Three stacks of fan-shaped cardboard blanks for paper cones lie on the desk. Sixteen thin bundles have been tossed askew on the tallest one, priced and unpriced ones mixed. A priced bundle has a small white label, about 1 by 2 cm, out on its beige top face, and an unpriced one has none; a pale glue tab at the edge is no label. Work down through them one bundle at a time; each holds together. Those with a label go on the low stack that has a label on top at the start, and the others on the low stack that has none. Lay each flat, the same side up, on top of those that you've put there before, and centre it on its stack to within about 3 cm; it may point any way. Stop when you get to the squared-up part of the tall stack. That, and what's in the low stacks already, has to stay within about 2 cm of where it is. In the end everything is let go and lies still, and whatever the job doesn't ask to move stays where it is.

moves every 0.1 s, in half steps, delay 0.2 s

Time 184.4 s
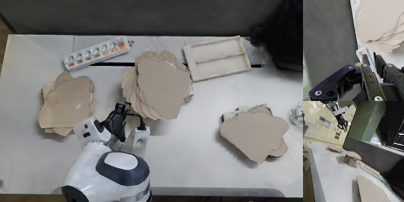C572 R486700310522564573480577439019e543615182

R519494493
R508502497
R500504494
R501504496
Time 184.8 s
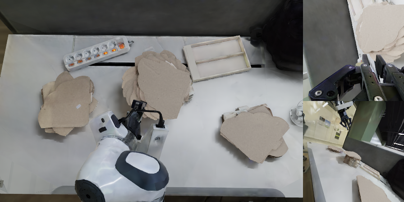C572 R495695309525567570478574437019e548615175

R503502497
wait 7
R514526496502498501500
R528554495503494500500
R552594495508488499500
R564612497511484499500
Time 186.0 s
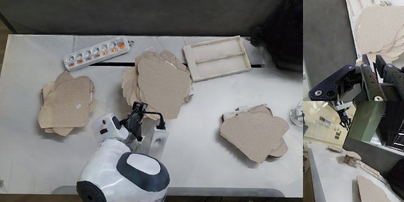C572 R497698308525567570478574437019e548615175

R568628495513482498500
R565628498515482498500
R560630504523482498500
R565644501528480498500e471500615
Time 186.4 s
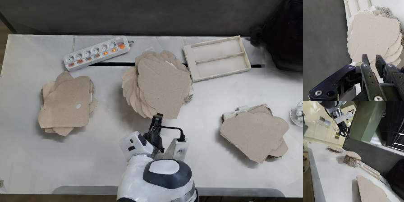C572 R509720307519562576486579440019e546615179

R566654507541482496500e454510651
R556658512551480497500e430532696
R526624512550482501500e426546688
R504582511541486501500e431556658
